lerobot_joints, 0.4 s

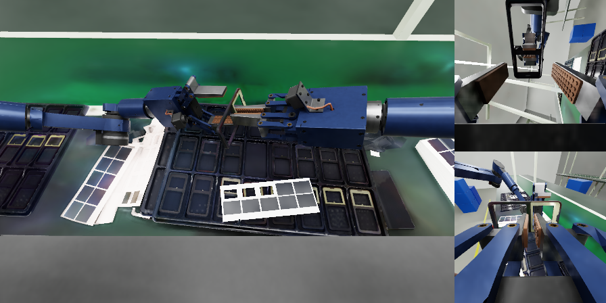R joints -161 -12 145 -121 16 54, 278 -20 254, 33 88 -34, 94 -35 1, 8. L joints 28 52 -90 -30 -68 52, 310 2 242, -32 -88 34, -10 -33 -94, 63. Torso joints 46. Base. Head 0 57. Camera 22 2 533, 55 1 -84, 0 -100 -1
{"right_j1.pos": -161.1, "right_j2.pos": -12.3, "right_j3.pos": 144.8, "right_j4.pos": -120.9, "right_j5.pos": 16.0, "right_j6.pos": 53.6, "right_grip.pos": 11, "left_j1.pos": 28.2, "left_j2.pos": 51.6, "left_j3.pos": -89.8, "left_j4.pos": -29.6, "left_j5.pos": -67.8, "left_j6.pos": 52.2, "left_grip.pos": 84, "t1.pos": 46.4, "forward.pos": 0.0, "left.pos": 0.0, "turn_left.pos": 0.0, "pan.pos": 0.0, "tilt.pos": 57.3}

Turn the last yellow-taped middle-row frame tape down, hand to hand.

{"right_j1.pos": -161.1, "right_j2.pos": -12.3, "right_j3.pos": 144.8, "right_j4.pos": -120.9, "right_j5.pos": 16.0, "right_j6.pos": 53.6, "right_grip.pos": 6, "left_j1.pos": 27.4, "left_j2.pos": 52.7, "left_j3.pos": -90.7, "left_j4.pos": -30.4, "left_j5.pos": -65.9, "left_j6.pos": 52.8, "left_grip.pos": 84, "t1.pos": 46.4, "forward.pos": 0.0, "left.pos": 0.0, "turn_left.pos": 0.0, "pan.pos": 0.0, "tilt.pos": 57.2}
